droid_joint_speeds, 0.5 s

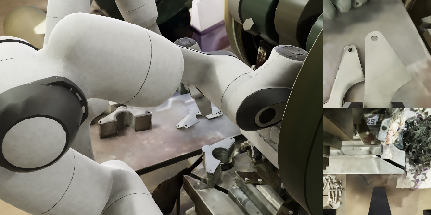R joints 0 -38 1 -158 1 120 46, 334 -226 310, 1 1 -100, -2 -100 -1, 78. L joints 47 26 -29 -141 40 176 46, 506 308 82, 27 -7 -96, -32 -95 -2, 25. Camera -148 -672 906, 36 73 -58, 90 -45 -1

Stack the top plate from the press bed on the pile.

[0.00, 0.00, 0.00, 0.00, 0.00, 0.00, 0.00, 0.00, 0.25, 0.23, -0.13, 0.19, 0.03, -0.16, 0.39, 0.75]
